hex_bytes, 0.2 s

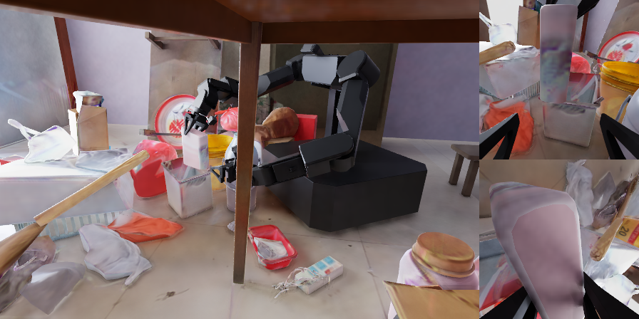R -205 322 1189, -46 84 -30, -61 -54 -58, 40. L -77 428 1101, -78 0 62, 62 -6 78, 85. Camera 731, 0 34 94, 100 0 0

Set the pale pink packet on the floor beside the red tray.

800800800800800800C7986180A80F79F867890230
